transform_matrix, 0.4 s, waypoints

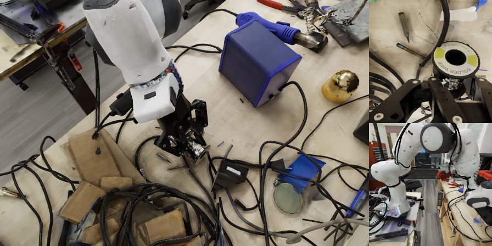R 711 -142 36, 52 1 -86, -2 100 0, 36. Camera 824 -305 555, -30 33 -89, 75 66 0
matrix: -0.855 -0.019 0.518 0.711 -0.017 1.000 0.008 -0.142 -0.518 -0.002 -0.856 0.036; gripper: 0.036

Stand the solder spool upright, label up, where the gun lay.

matrix: -0.858 -0.006 0.513 0.705 -0.004 1.000 0.005 -0.141 -0.513 0.003 -0.858 0.049; gripper: 0.000
